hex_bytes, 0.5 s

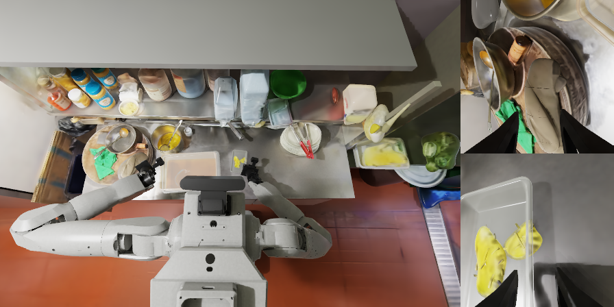R 112 1390 402, -16 70 69, 93 34 -12, 34. L -490 1197 354, -37 70 61, 42 71 -56, 37. Camera 1410, 0 94 33, 100 0 0

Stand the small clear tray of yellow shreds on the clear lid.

7FC7E97FF7F781C81BFFF800800800800800800944
